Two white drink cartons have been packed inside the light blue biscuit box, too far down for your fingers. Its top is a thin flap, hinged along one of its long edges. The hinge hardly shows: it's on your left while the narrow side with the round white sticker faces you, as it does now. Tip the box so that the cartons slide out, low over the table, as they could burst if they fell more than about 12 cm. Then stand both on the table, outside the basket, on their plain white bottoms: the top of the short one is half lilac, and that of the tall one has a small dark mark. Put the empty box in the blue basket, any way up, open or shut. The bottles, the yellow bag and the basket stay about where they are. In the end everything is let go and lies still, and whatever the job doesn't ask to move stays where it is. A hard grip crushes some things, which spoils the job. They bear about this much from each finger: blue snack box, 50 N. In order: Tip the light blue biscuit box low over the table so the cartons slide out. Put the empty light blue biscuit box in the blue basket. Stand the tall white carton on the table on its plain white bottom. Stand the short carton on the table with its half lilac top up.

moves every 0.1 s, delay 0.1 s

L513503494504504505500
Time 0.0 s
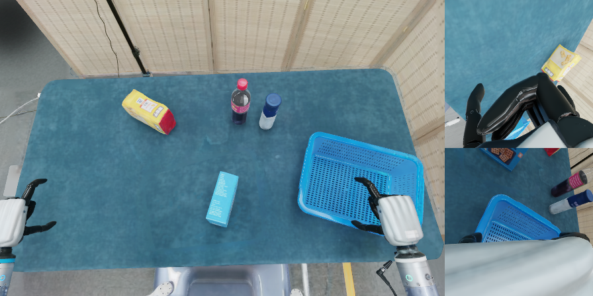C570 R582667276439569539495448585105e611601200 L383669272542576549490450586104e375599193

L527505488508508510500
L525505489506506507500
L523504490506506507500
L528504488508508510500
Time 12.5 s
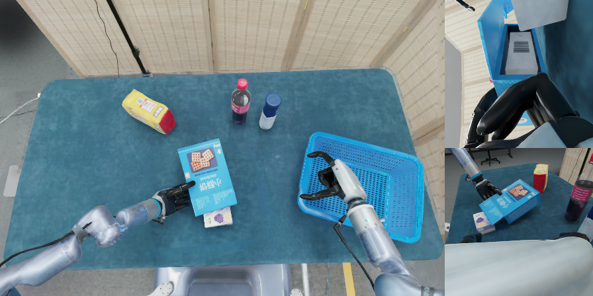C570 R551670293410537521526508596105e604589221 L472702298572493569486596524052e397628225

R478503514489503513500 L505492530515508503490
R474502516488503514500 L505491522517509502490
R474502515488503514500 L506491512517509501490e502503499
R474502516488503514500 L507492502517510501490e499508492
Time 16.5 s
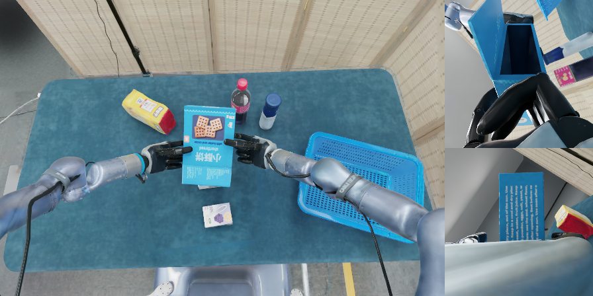C570 R499667317412476541500586551066e574588250 L474670313591477534501584554052e413586248

R501500501500500500460
R499500500500500500460 L498501501
R499500500500500500460
R500500501500500500460
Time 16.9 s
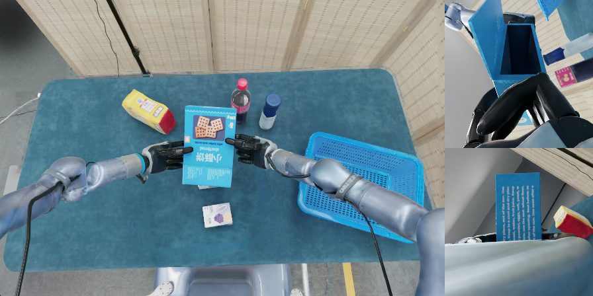C570 R500667317412476541501586551054e574588250 L474670313591477533501584554052e413586248

hold
hold
hold
hold
L500501500500500500540
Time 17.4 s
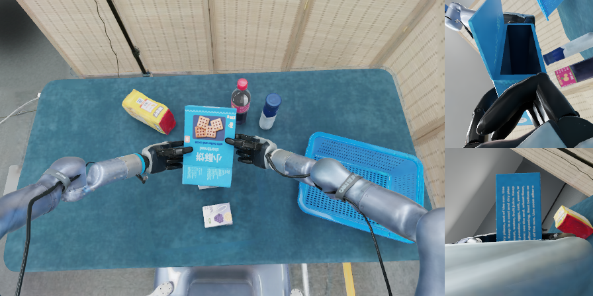C570 R499667318412476541501586551053e574588250 L474670313591477533501584554052e413586248

L500501500500500500540
L500500500500500500533
L500500499500500500511
R514494498501499498490 L487495500500500500505
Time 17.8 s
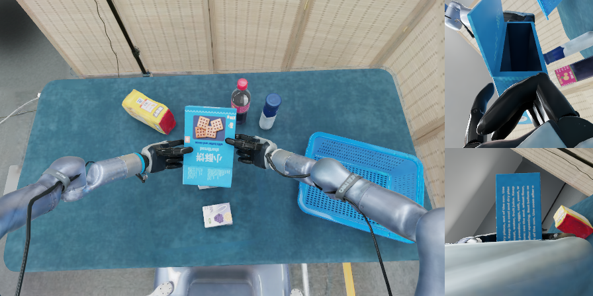C570 R500667318412476541501586551053e575587249 L474670313591477534501584555081e412586248

R528489496502498497490 L474490502
R536486497503499497490 L467488504
R523491498 L479492501
R520484495504495493490 L476482501
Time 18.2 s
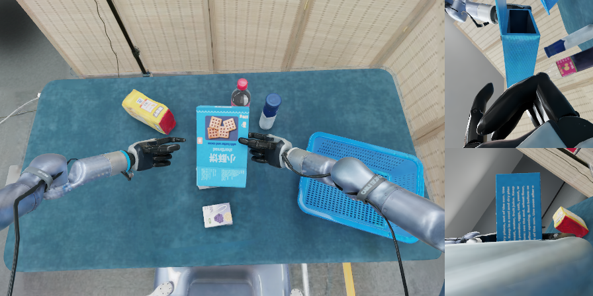C570 R511663317410479539503584554053e580582245 L464666314591477534501584555081e410582246

R525473491507491487490 L466470502
R532470494509491486490 L473479504
R530475493508491487490 L492494500
R519485493505494491490 L502501496
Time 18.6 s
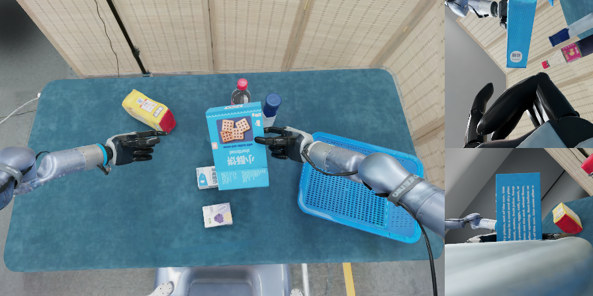C570 R520654314404490526509577563053e583573241 L455658315591477534500583555081e408578244

R521486494506494490490 L501501498
R526484491507492488490
R521487495506495492490
R521488495506495491490
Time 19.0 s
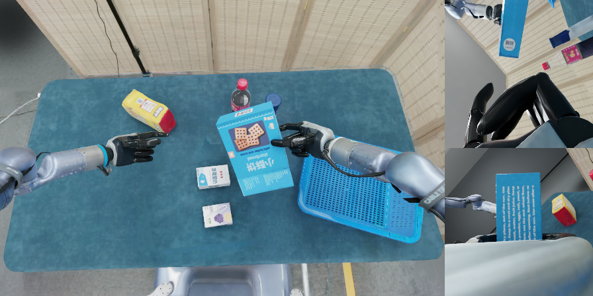C570 R530647312401504515513568572053e585565234 L455658314591477534501584555081e408578244

R526487490507492487490
R521489497506495492490
R520491496506495492490
R525491490507492488490
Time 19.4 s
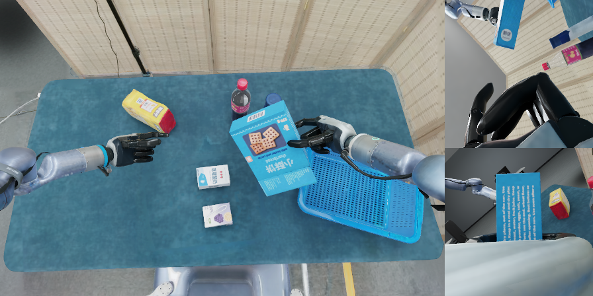C570 R538644308402517505514559579053e588561228 L455659314591477534501584555081e408578244

R533489492509491485490
R532490492509491486490
R531494490508491486490
R532496491509492486490
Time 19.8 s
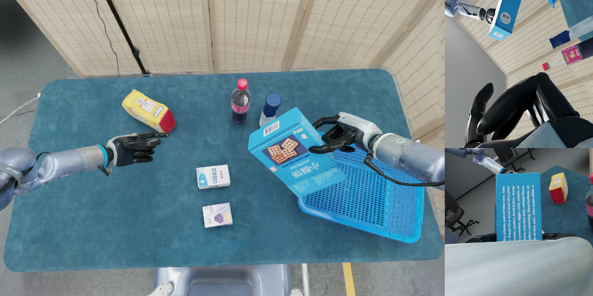C570 R551641305407538495513545589053e592559221 L455659314591477534501584555081e408578244

R532498491509491486490
R533499491509491486490
R533502491509492486490
R533504491509492487490
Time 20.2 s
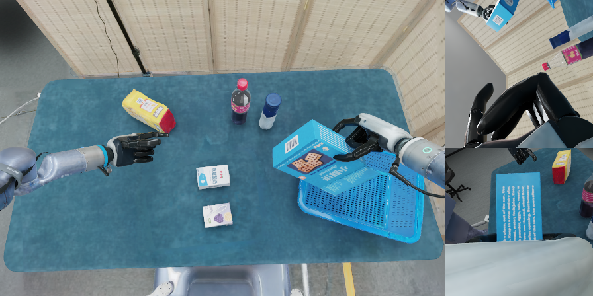C570 R565641302419557488506529595053e597560213 L455659314591477534501584555081e408578244

R532506491509492487490
R532508491509492487490
R532511490509492486490
R532513491509492486490
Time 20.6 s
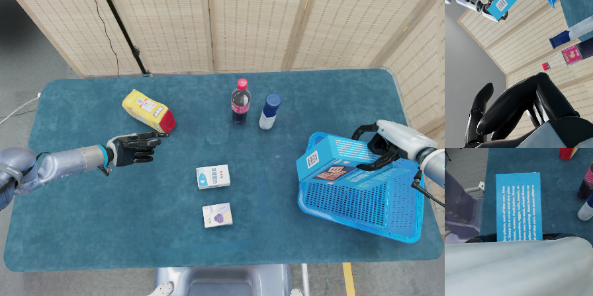C570 R578644298435575487497515599053e603566204 L455659314591477534501584555081e408578244

R530516491508492487490
R530518491508492488490
R519512494506495493490
R515516495504497495490
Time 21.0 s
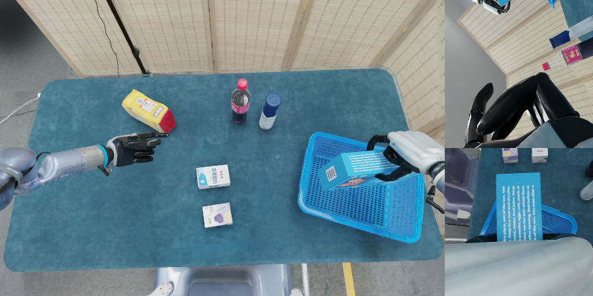C570 R588650296449585489488506599052e609576197 L455659314591477534501584555081e408578244

R516524496505495493490
R517527494505496493490
R509529496503498497490
R503533500
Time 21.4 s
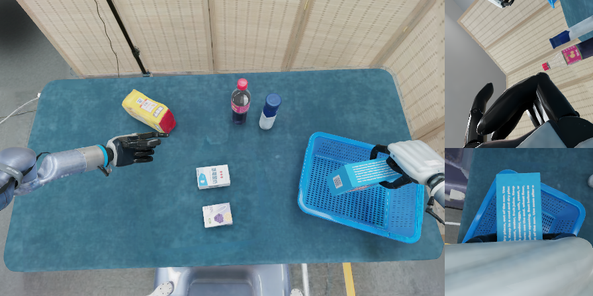C570 R595661294459591492481500598052e611590192 L455659314591477534501584555081e408578244

R499536500
R498523500
R499523501
R501530502
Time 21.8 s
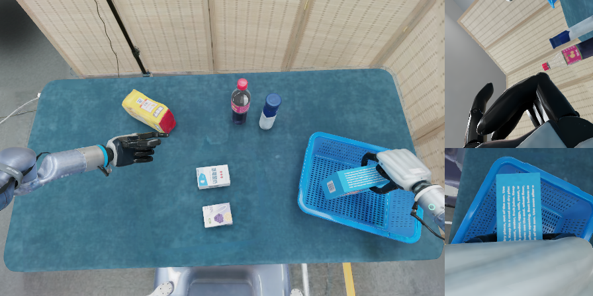C570 R595673294459591492481500598052e611602192 L455659314591477534501584555081e408579244

R499536500
R498523500
R498515501
R499514502
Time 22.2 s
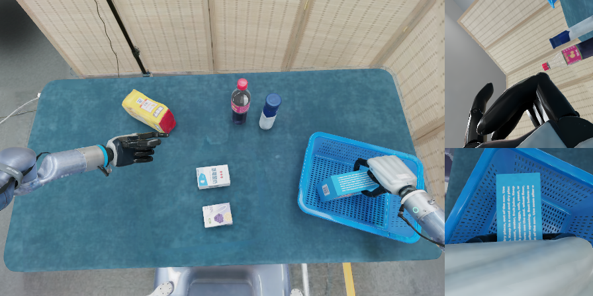C570 R595684294458591492481500598052e610612193 L455659314591477534501584555081e408579244

R499510501500500500540
R498503501500500500540
R499499502500500500528
R500499501500500500509
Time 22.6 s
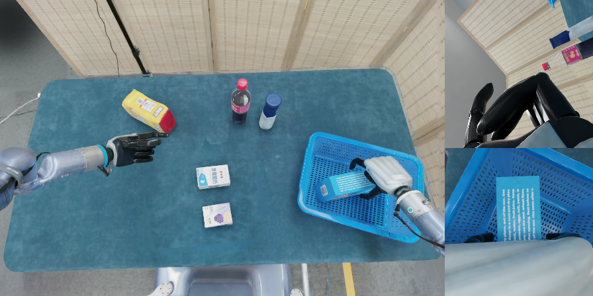C570 R595687294458590492482500598078e609613193 L455659314591477534501584555081e408579244

R498484500500500500506
R497470500500500500505
R498465501
R486477502500500501500
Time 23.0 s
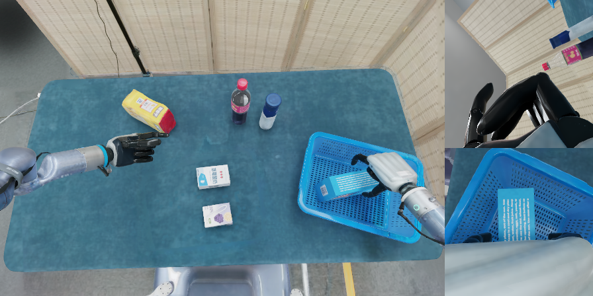C570 R593677294457590492481500598080e611606194 L455659314591477534501584555081e408579244

R472487504499500504500
R467491505499500505500
R468494506500500504500
R467498505500500505500
